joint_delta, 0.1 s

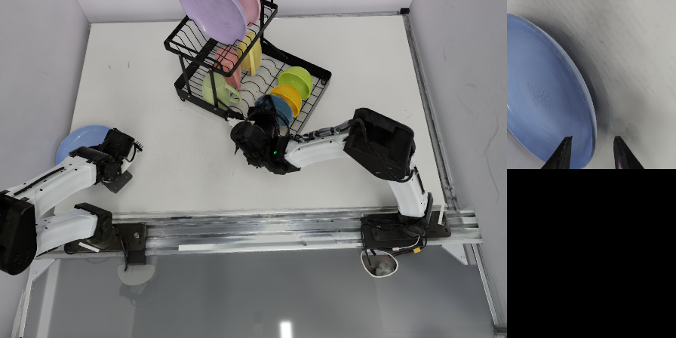R joints 67 120 69 23 77 -74, 325 -42 163, 98 -18 -11, -15 -19 -97, 7. L joints -22 62 21 -38 -25 22, 181 406 39, 33 33 -89, -59 -66 -46, 39. Camera -240 3 1009, 40 0 -92, -4 -100 -2

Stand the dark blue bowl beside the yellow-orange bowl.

R479526484568478479493 L517522487551514519501
